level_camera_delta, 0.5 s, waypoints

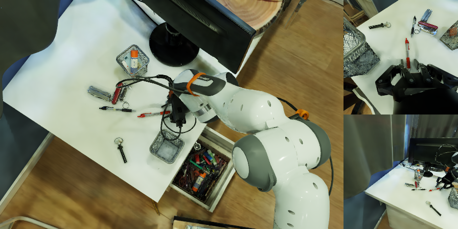R -30 1362 347, -63 77 -10, -15 0 99, 41. Camera 1376, -1 97 24, 100 1 0

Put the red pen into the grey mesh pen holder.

R501499500500500500459
